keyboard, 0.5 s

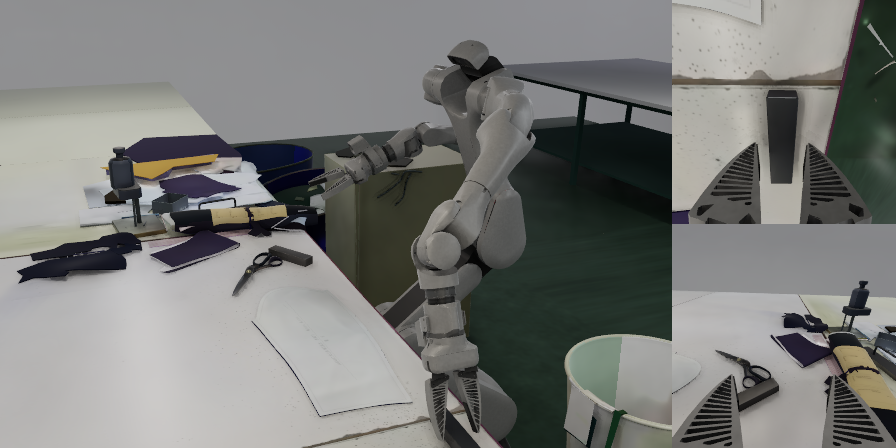R -56 641 2071, -87 39 -30, -33 -3 94, 119. L 228 800 1075, 13 93 -35, 94 0 34, 64. Camera 833, 0 34 94, 100 0 0

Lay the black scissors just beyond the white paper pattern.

R> a96 f15 w76 i4 q2 l5 x20 L> a64 r58 w68 e6 j1
